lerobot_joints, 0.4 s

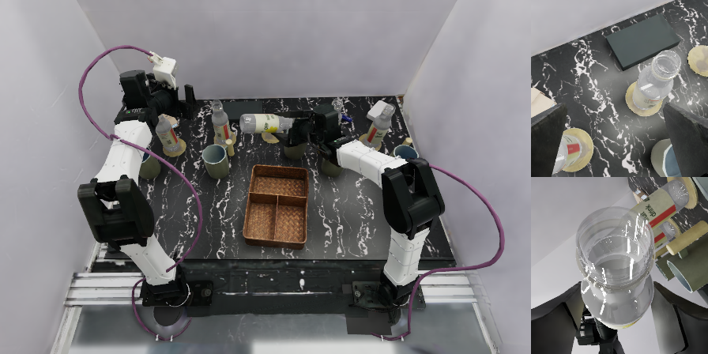R joints 25 114 79 11 -18 111, 490 12 187, 67 64 -38, -56 10 -82, 60. L joints 7 103 92 -13 28 12, 528 308 250, 86 -36 -37, -38 -93 1, 90. Camera -98 44 853, 50 1 -86, 1 -100 -1
{"right_j1.pos": 25.3, "right_j2.pos": 113.6, "right_j3.pos": 79.0, "right_j4.pos": 11.4, "right_j5.pos": -17.8, "right_j6.pos": 110.8, "right_grip.pos": 66, "left_j1.pos": 7.2, "left_j2.pos": 103.1, "left_j3.pos": 91.9, "left_j4.pos": -13.2, "left_j5.pos": 27.7, "left_j6.pos": 12.0, "left_grip.pos": 99}

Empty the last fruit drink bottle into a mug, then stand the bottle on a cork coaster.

{"right_j1.pos": 25.3, "right_j2.pos": 113.9, "right_j3.pos": 79.1, "right_j4.pos": 10.5, "right_j5.pos": -17.4, "right_j6.pos": 110.4, "right_grip.pos": 21, "left_j1.pos": 7.2, "left_j2.pos": 103.1, "left_j3.pos": 91.9, "left_j4.pos": -13.2, "left_j5.pos": 27.7, "left_j6.pos": 12.0, "left_grip.pos": 100}
